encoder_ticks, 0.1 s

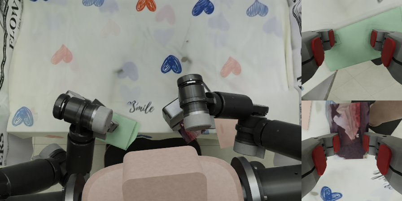R joints -65 119 -164 95 27 -131 64, 228 -118 12, -9 -5 -99, -45 89 -1, 58. L joints -101 -122 -55 111 -156 130 22, 269 165 22, 9 -9 -99, -75 -67 -1, 90. Camera 81 16 1173, 19 -2 -98, -11 -99 0
1303,3402,185,3130,2352,561,2771,58,897,658,1417,3313,272,3526,2295,90

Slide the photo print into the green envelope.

1300,3403,181,3134,2353,558,2772,58,897,658,1417,3313,272,3526,2295,89
